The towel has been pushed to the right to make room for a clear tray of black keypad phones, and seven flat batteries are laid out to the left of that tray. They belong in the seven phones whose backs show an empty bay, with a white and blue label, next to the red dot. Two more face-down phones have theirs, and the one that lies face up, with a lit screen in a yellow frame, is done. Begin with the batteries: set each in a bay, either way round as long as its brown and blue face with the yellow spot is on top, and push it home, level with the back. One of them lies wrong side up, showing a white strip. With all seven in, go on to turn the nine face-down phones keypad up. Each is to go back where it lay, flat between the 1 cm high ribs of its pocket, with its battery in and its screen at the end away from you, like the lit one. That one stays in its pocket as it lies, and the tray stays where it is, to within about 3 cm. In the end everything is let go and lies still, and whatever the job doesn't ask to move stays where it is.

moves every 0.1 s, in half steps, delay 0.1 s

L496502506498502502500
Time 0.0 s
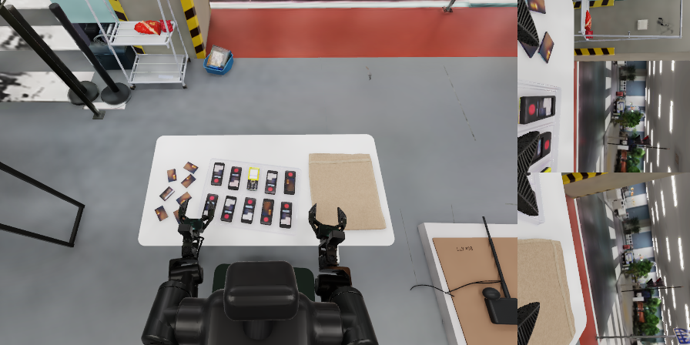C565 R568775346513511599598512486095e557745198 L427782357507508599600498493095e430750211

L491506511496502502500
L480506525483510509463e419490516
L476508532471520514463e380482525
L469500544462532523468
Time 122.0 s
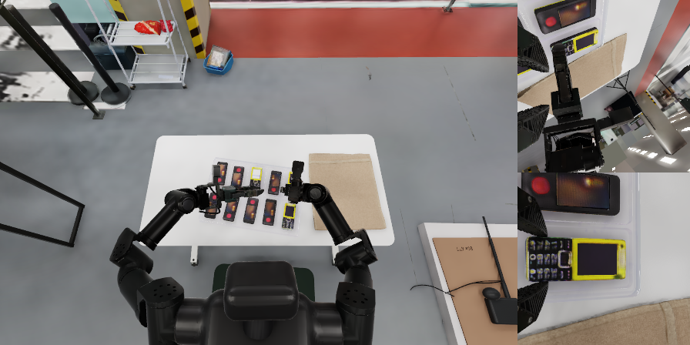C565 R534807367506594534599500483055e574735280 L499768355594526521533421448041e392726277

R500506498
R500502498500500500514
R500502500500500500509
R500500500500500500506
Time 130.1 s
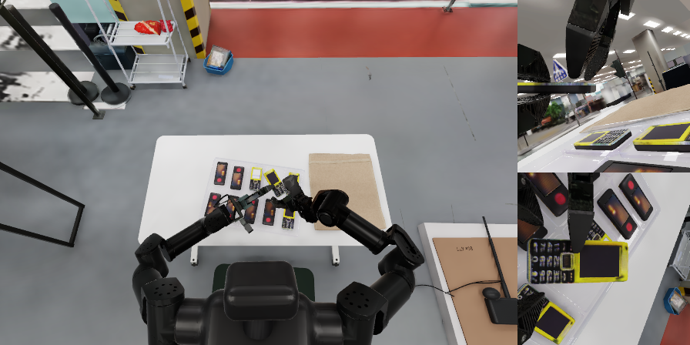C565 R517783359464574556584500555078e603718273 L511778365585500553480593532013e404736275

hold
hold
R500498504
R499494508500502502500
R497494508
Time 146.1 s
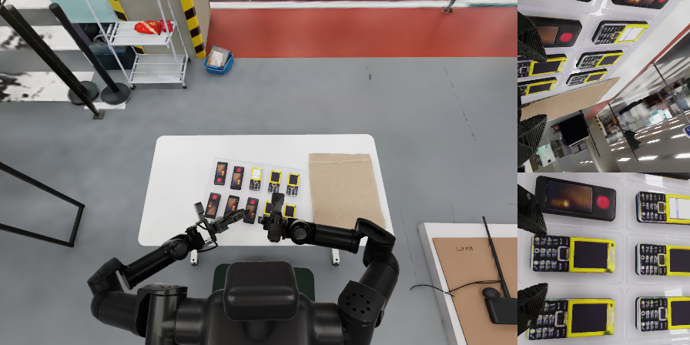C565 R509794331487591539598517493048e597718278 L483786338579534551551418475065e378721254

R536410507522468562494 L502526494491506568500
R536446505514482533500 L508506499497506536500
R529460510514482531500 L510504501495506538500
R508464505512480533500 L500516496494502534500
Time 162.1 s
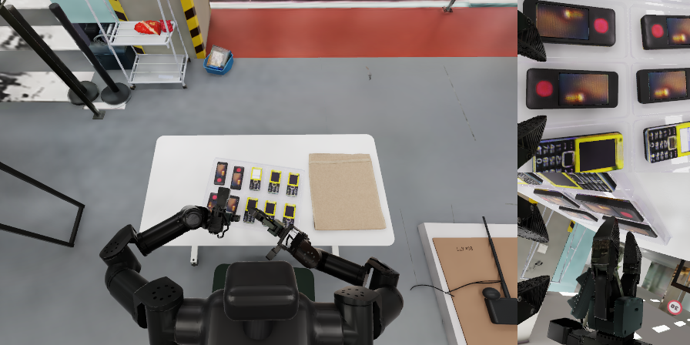C565 R483778340421501561477407471041e595737255 L458805337506594533598501480067e386720276

L502520500
L502512500
L504504500502500498494
L502502500502500498494
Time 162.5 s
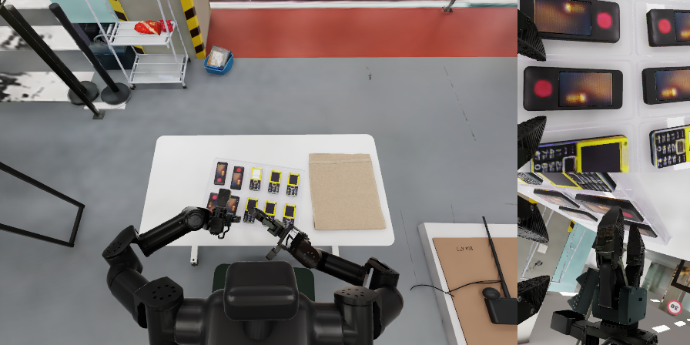C565 R483778340421501561477407471041e595737255 L458808338507594534598500480066e387721275

L502500498500500500482
L502500498498500500484
L504502496498500498487
L504502494498500498493
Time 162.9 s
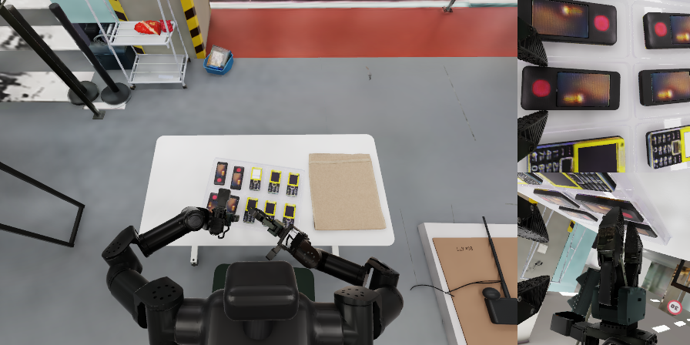C565 R483778340421501561477407471041e595737255 L458807338506594535598501480055e387721275

L502502494498500500493
L503504492498500500493
L504504494
L504504494
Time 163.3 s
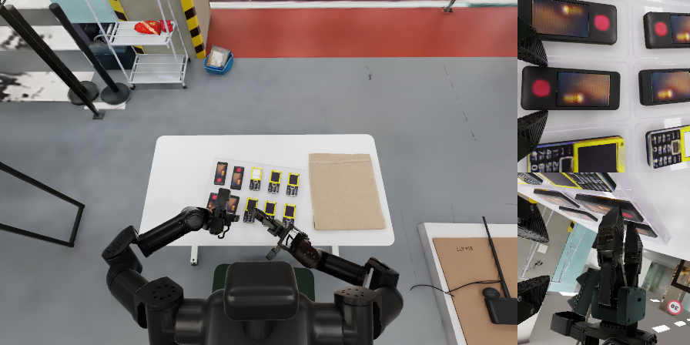C565 R483778340421501561477407471041e595737255 L458807338506594534598501480055e386720275

L502504494
L502504494
L502492494500502498490
L502480494
L500452504510512495504
L501430518521522491500
R489500509 L489412535527528490490
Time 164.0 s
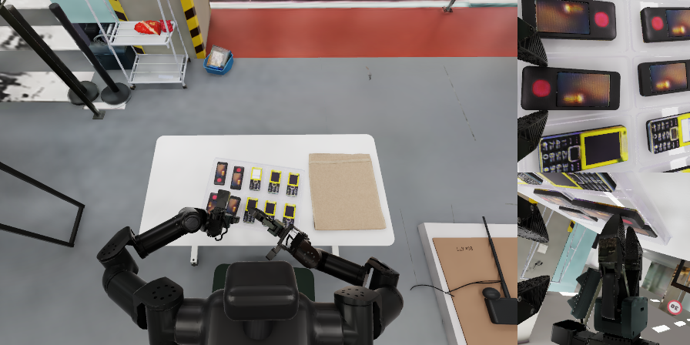C565 R483778340421501561477407471041e594738256 L459800337513591538596498471055e382716272

R477500518 L487404545531532488490
R457498537 L480414555533530488504
R440498552 L482432553531530488500
R434496559 L485454541525524492490
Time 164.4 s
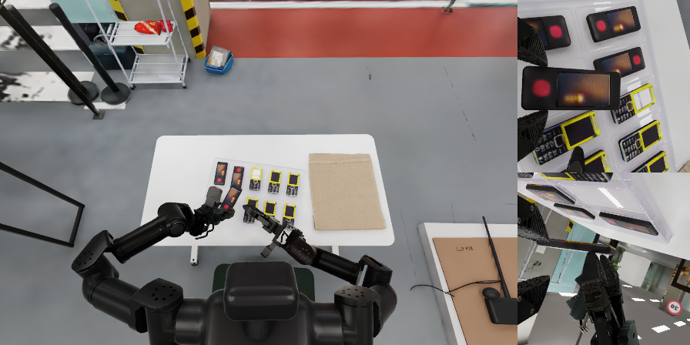C565 R474778346420501560477407471041e588740260 L457785346533579551585497448055e374706267

R436498559 L486468531519518493490
R452498547 L495484516510510495504
R470498532 L494494506
R489504517500500500466 L500498502500500500490
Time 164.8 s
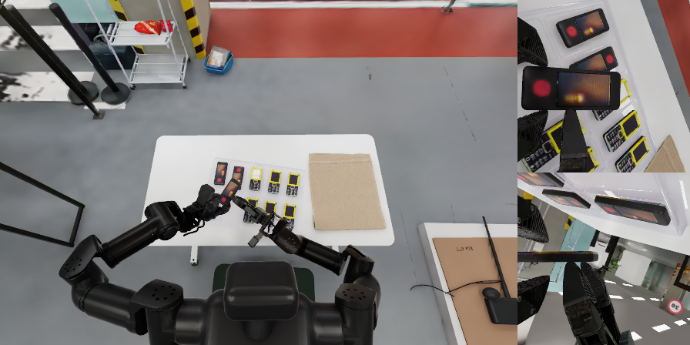C565 R463777354420500561477407471041e578743266 L455781349540574554581499441055e371702263

R497502508500500500466 L500494504
R504502506500502498475 L502492506502500500504
R502498504500500500492 L502492506
R500496502502500500495 L502494506502500500490
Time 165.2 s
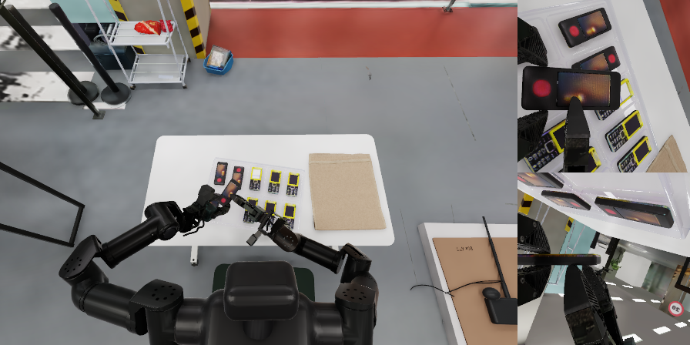C565 R462778356421501561477407471013e577743267 L455782349540574554581499441055e371702263

R500498502502500500495 L502494504
R500500500500500500495 L502496502502500500524
L500498502502500500524
R500500500487500509490 L500500500500500500519
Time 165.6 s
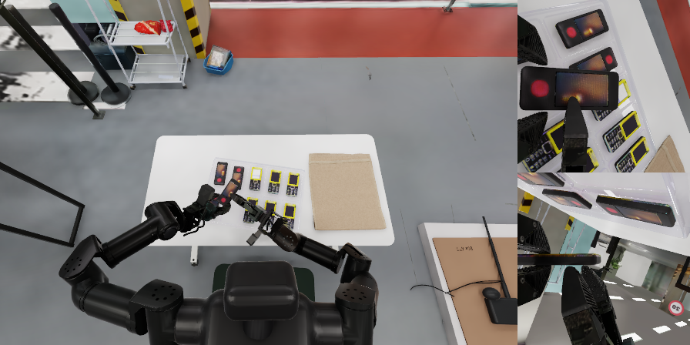C565 R462777356421501561477407471013e577743267 L456780350540573555581500441070e371702263

R500500500477500518490 L498502498498500500508
R502496502453500539490
R502498502430502555490
R504496504417502564490
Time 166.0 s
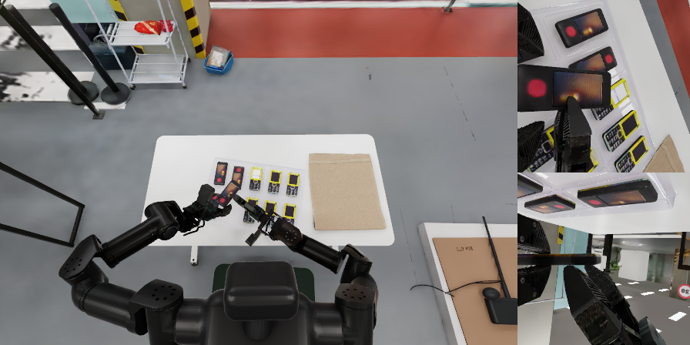C565 R462777355420500560504400505013e576744266 L456781350540574554581499441078e371702263

R504498504411502570490
R506500506411502570490
R506502504411502570490
R506504504409502570490e467526459
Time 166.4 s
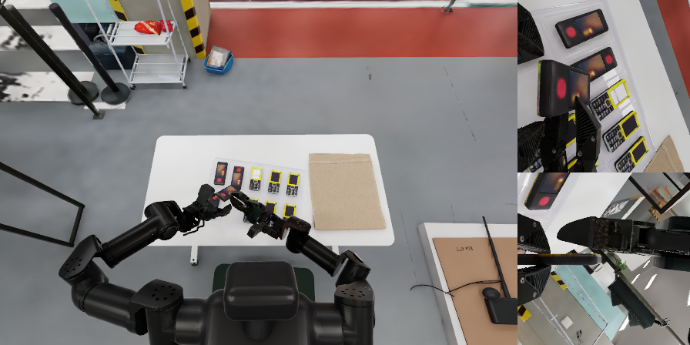C565 R462777355420500560549441564013e572747261 L455781350540574554581499441078e371702263

R504502502409502570490e467524455
R506500502409502572490
R504498500411502572490
R502498500411502570490
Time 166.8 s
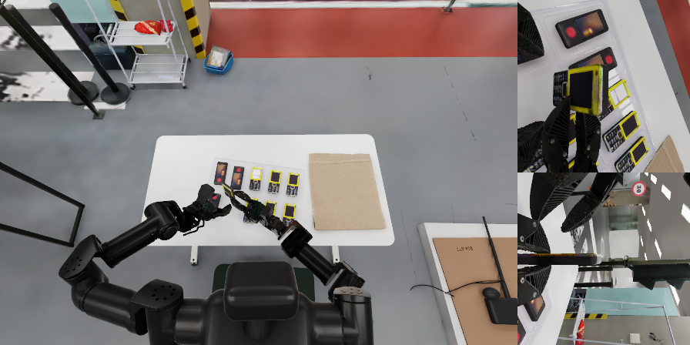C565 R462778356421500561559524577013e567751254 L455781350540574554581499441078e371702263

R500496498411500572490
R502492502421502564490
R502494502430502555490
R504496502451500537490e500500502
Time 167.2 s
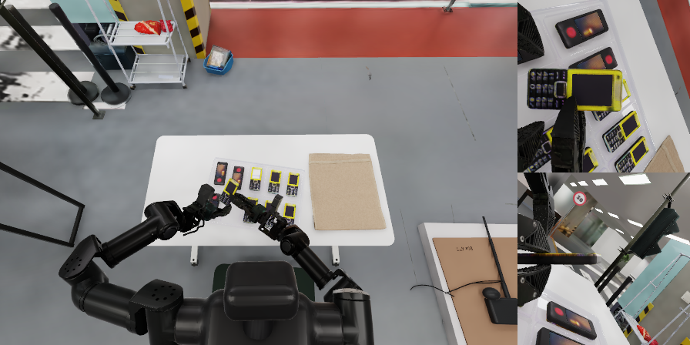C565 R462778355421500562531586540013e564752250 L455781350540574554581499441078e371702263

R504498502472500522490e507498509
R502500502489500509490
hold
hold
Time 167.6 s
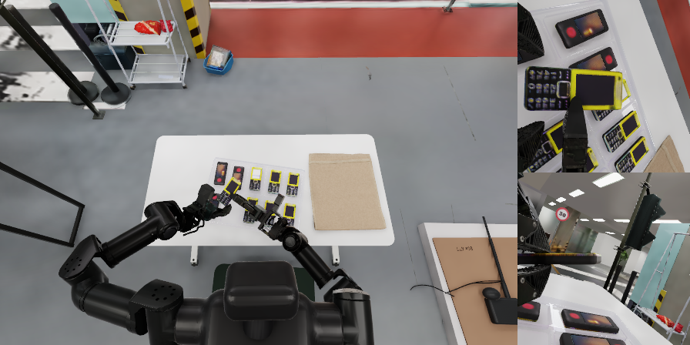C565 R462777355421500562523593530013e564752250 L455781350540574554581499441078e371702264

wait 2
L502504500
L504508502500504502500
L506508502
L506504502
Re515494511 L504502500500502500470
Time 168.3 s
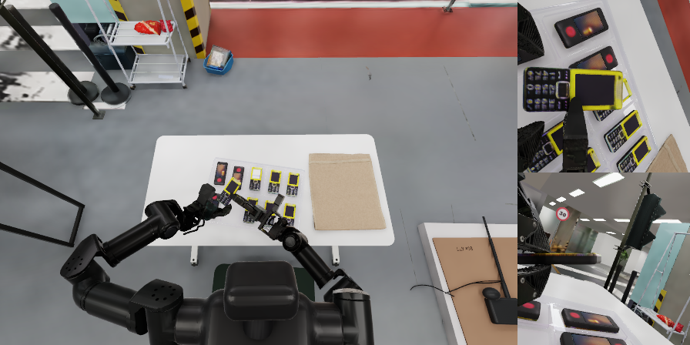C565 R462777355421500562523593530013e565752250 L456782351540574554580500440078e371702264

Re517494513 L504502500500502500470
L502502500500502500477
L502502500500500500491
L500500500500500500493
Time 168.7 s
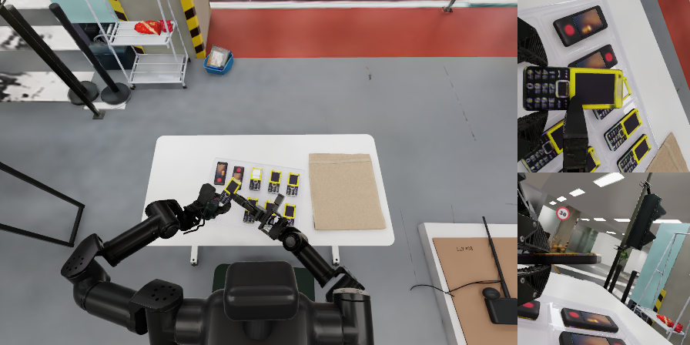C565 R462777355421500562523593530013e566752252 L456782350541574553579500439055e372703264

L500500500500500500493
R500498498500500500530 L500500500500500500494
R500498498500500500530 L500500500500500500504
R519500485500500500525 L500500500500500500490
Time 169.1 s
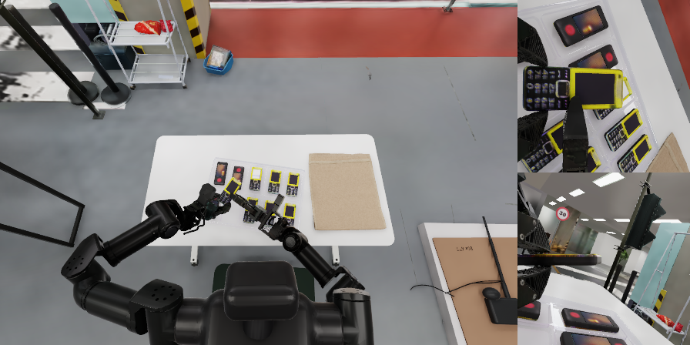C565 R462777355421500562523593530032e568751250 L456782350541574553579500439055e372703264

R540504473500500500510
R574506447 L505504490496496502504
R597504429 L506506478494492502500
R583508438 L517518463484478505500
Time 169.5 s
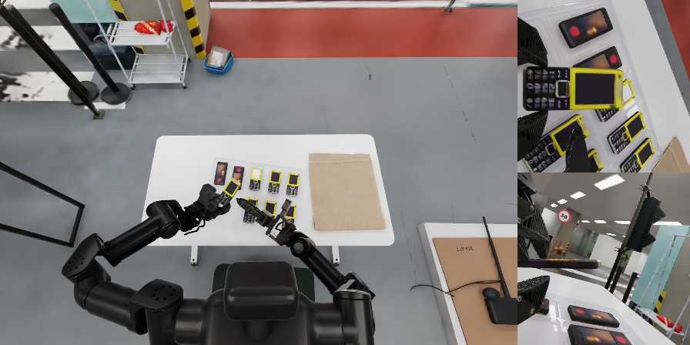C565 R475777345421499561523593530041e576750244 L456783349538576553582500442055e373705266

R555504454 L516536451473464510500
R528500478 L525560454467462512500
R510502495 L519580463465458513500
L518582473469464510500
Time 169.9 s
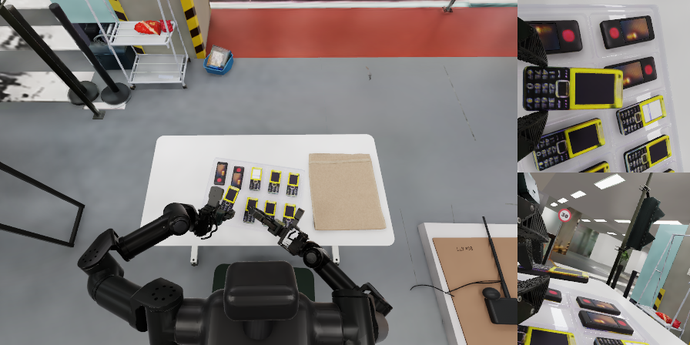C565 R482778340421500561523593530041e584747237 L457794340514590542595499470055e380713271

L515574483475470508500
L507554492488484505500
L509538493
L500522494
